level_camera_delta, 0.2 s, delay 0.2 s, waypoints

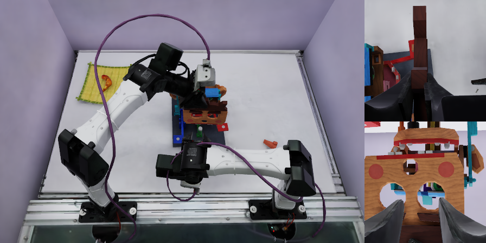R 59 746 358, 12 71 70, -99 3 14, 34. L 79 664 438, 88 47 -4, -6 1 -100, 12. Camera 954, 1 87 49, 100 -1 0

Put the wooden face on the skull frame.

R499500500500499500501 L494501513498492505488
